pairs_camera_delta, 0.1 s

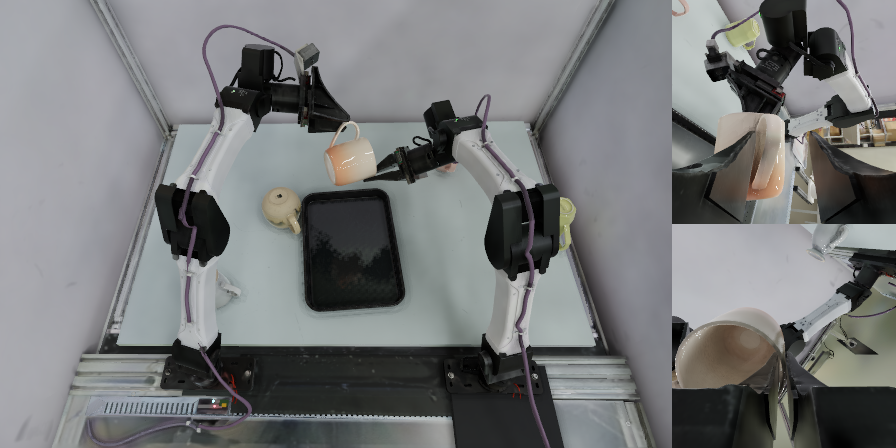R 73 -102 880, -89 30 35, 31 95 -1, 6. L 12 -214 836, 99 5 13, 14 -15 -98, 48. Camera 947, -2 -52 -86

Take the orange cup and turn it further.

R: position x=+0 y=-1 z=+0 rotation rx=+0.2 ry=-0.1 rz=+0.1 grip=-6 | L: position x=-8 y=-6 z=+3 rotation rx=+0.0 ry=-0.6 rz=-0.2 grip=+1
